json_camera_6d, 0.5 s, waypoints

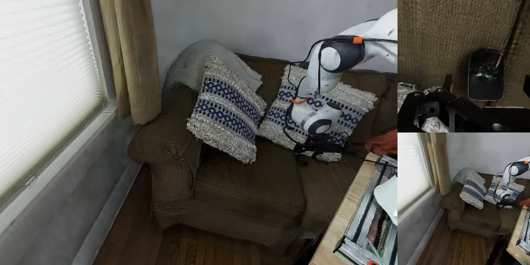R 587 141 1134, -5 76 64, -100 -6 -1, 84. Camera 932, 6 -80 -60
{"arm": {"position": [0.587, 0.141, 1.134], "rotation": [-0.036, 0.644, -0.764, -0.998, -0.064, -0.007], "gripper": 0.084}}

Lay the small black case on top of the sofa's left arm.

{"arm": {"position": [0.586, 0.152, 1.143], "rotation": [-0.052, 0.638, -0.768, -0.997, -0.073, 0.007], "gripper": 0.083}}
